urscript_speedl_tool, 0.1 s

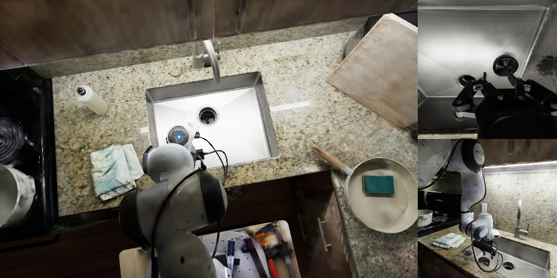R -109 1184 261, -3 98 19, -99 0 -17, 62. Camera 1115, 0 98 21, 100 0 0

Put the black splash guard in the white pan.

speedl(in_tool([0.010, 0.001, 0.047, 0.02, -0.03, 0.04]), a=5)
rq_move(158)
